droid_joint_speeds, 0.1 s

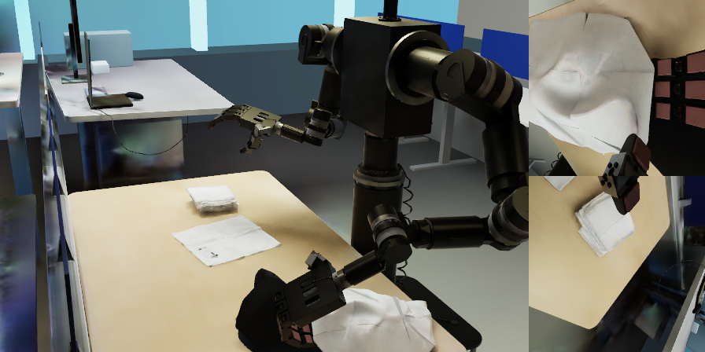R joints 95 -78 -132 -109 -90 86 64, 351 -474 256, 93 2 -37, 1 -100 -1, 117, tips -37 84 167, 68 210 227, 65 238 202, 65 257 170. L joints 62 47 116 80 110 40 -4, 459 471 104, 1 -97 -23, -41 -22 89, 58, tips -22 -98 158, -22 -157 170, -29 -180 146, -28 -198 118. Camera 1034 1673 948, -32 -88 -34, -94 34 0

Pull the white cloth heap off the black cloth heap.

[0.00, 0.00, 0.00, 0.00, 0.00, 0.00, 0.00, 0.00, 0.000, 0.000, 0.000, 0.000, 0.000, 0.000, 0.000, 0.000, 0.000, 0.000, 0.000, 0.000, 0.04, 0.01, -0.02, 0.05, 0.05, 0.00, -0.05, 0.53, 0.000, 0.000, 0.000, 0.000, 0.000, 0.000, 0.000, 0.000, 0.000, 0.000, 0.000, 0.000]
